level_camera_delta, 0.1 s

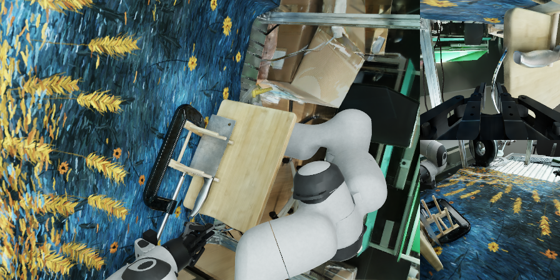R 622 501 -573, 100 -3 0, 0 -1 100, 15. Camera 634, 73 58 -36, 62 -78 0

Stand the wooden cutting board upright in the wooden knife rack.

R500501502499500500504
